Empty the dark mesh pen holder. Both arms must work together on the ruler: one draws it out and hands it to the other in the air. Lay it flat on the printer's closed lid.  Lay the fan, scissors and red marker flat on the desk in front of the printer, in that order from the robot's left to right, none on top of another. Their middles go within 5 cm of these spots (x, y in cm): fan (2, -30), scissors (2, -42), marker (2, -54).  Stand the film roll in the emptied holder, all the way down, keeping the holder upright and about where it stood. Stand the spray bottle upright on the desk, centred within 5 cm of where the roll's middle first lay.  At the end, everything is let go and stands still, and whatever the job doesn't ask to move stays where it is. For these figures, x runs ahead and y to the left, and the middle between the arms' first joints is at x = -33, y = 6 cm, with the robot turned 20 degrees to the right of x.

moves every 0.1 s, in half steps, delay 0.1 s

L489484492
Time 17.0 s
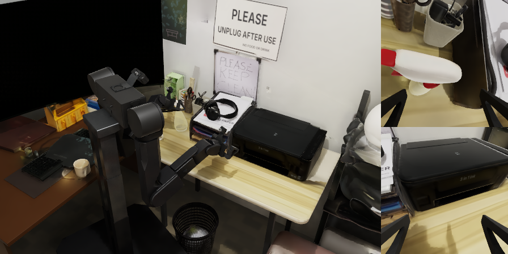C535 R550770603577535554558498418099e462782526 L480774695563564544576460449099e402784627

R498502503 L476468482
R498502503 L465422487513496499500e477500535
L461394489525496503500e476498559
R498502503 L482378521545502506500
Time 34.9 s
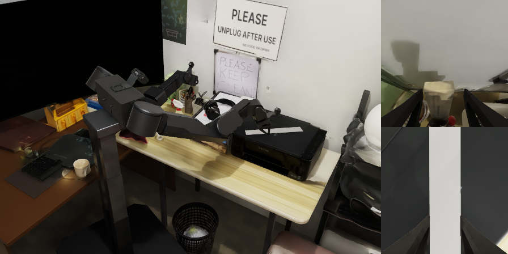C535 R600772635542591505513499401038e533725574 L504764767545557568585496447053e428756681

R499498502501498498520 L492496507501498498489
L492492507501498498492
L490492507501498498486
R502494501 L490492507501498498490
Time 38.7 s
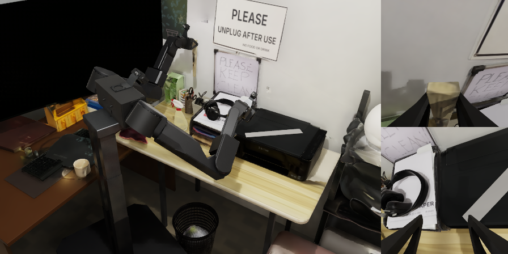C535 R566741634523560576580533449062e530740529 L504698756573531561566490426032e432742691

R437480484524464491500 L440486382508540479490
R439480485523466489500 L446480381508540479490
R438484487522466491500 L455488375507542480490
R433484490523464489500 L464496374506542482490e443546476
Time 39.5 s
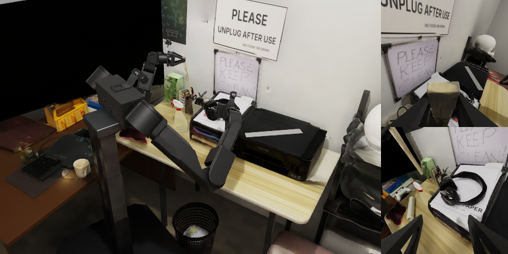C535 R539732632483529594596527509062e523745518 L490699707600507503504483401032e413764678

R430498503524464495500 L505506362503552482490e462518487
R430500508524464495500 L509520363505552489490
R430500508522464497500 L508512372505550484490
R428500509521464498500 L513510368501550481490
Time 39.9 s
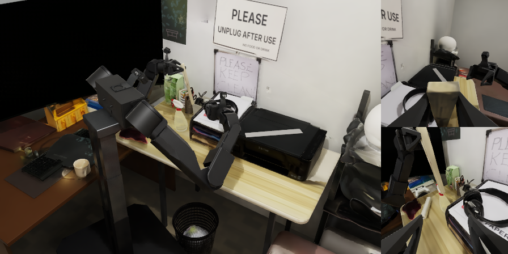C535 R523727630457512589590512542062e522748520 L490701677593494463463490408032e408768674

R438500509518468496500 L516512370499550484490e521510475
R446498510518472496500 L515512382498548486490e522504484
R463494510514480498500 L512512419500534493490
R475498511507488500500 L513508445498522496490
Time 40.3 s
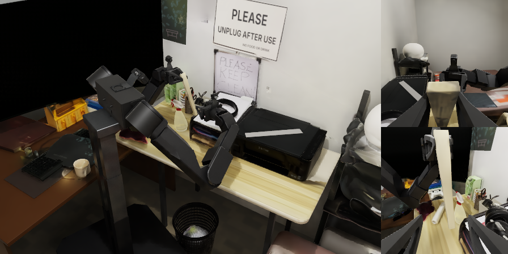C535 R510727630438502579579501562062e521751526 L491703653574486435434499425032e411770670

R488500509502494501500 L507502473497512498490
R495502506 L505498489496506499490
R498502506
R498504506 L502498497
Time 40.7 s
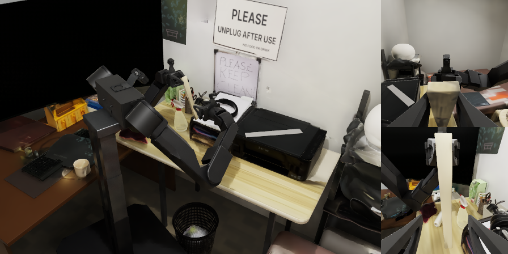C535 R508726630435501576576500565062e521751528 L492704648570485430429499430032e413770669

R500504507 L502498497
R500504507 L502498497
R498500506
R498500503
hold
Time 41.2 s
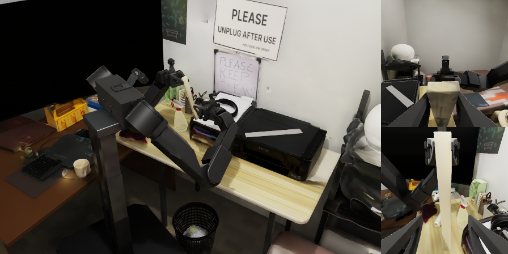C535 R508726631435500576576500565062e522751529 L492703648569484430428498430032e413771669

hold
R487500515500494500500
R476500529502490501500
R458496546502486504492
R451500553502486504491
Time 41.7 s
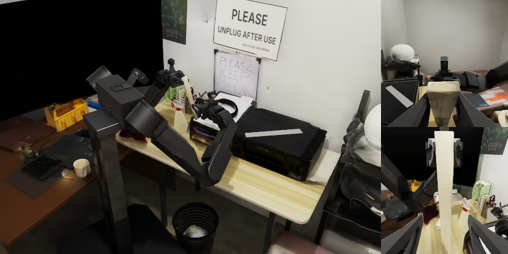C535 R504726635431499573573500569060e522752534 L492703648569484429428498430032e413771669

R457500545500490503489
R468500534500498500494
R488504513500502497490
R494500501501500498493
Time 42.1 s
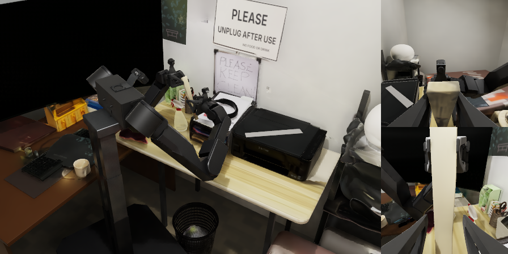C535 R497726643428497569569502572046e521754543 L492703648569484429428498430032e413771669

R501502496500500500489
R501502496500500500492
R501502496500500497486
R502502494500500497490
